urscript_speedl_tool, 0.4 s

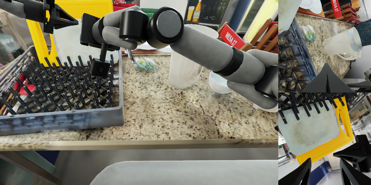R -141 182 411, -57 46 68, -81 -44 -38, 44. L -223 167 512, 82 41 41, 54 -79 -29, 0. Base. Camera 447, 0 71 71, 100 -1 0

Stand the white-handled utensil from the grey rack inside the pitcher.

speedl(in_tool([0.016, 0.023, 0.013, 0.00, -0.02, -0.04]), a=5) # right
rq_move(129) # right
speedl(in_tool([0.000, 0.000, 0.000, 0.00, 0.00, 0.00]), a=5) # left
rq_move(255) # left
set_base([0.000, 0.000, 0.000])
